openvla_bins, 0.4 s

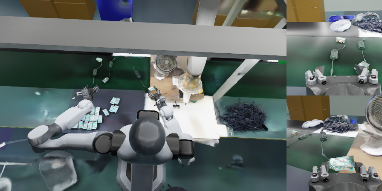R 74 -58 1330, -31 -63 71, 95 -27 17, 60. L -444 -96 1336, -10 -59 80, 100 -7 7, 76. Camera 1279, 2 -46 -89

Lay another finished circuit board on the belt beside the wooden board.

71 83 180 123 147 160 53 128 128 128 128 128 128 216
